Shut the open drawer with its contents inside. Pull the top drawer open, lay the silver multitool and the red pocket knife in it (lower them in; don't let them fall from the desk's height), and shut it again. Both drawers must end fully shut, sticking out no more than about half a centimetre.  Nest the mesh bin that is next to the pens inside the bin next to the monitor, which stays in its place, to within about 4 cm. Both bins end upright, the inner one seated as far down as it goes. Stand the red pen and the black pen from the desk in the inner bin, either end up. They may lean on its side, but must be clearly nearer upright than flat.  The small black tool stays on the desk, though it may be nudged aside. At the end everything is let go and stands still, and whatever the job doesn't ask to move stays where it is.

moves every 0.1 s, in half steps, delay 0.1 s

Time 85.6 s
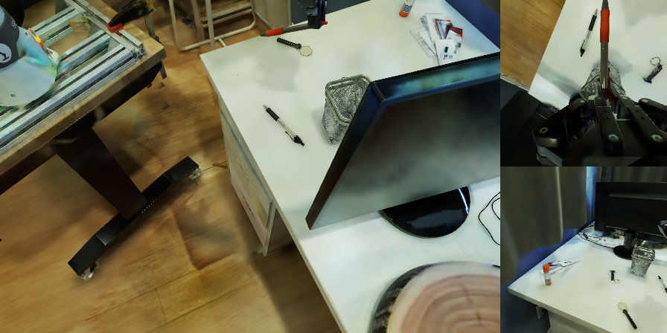C563 R532594368520589458558524578014e421477376

R557436417443512445490
R572462410442510443490
R590480408445506440490
R609490413446502437490
R615494438468492439490
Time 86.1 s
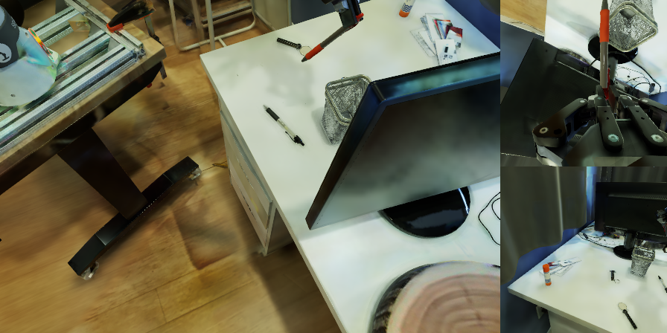C563 R545587353545557431571523566014e422478378

R616494463486482442490e562546529
R592498485501480456490e543534518
R568504497509480470490
R541500504507486483490
R526492502503490491490
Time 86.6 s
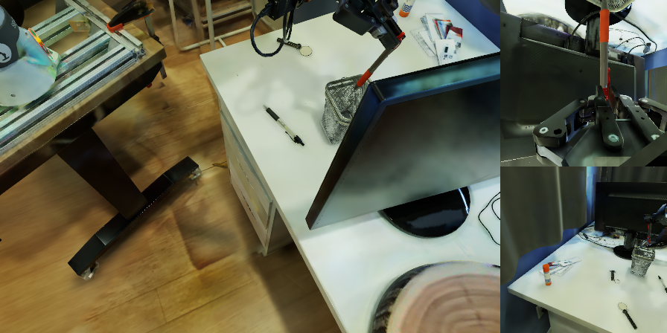C563 R559590349564542435569506572014e431485382

R517488501498494494490
R513486500499494496490
R512486498497496497490
R510486497497496497490
R507488496
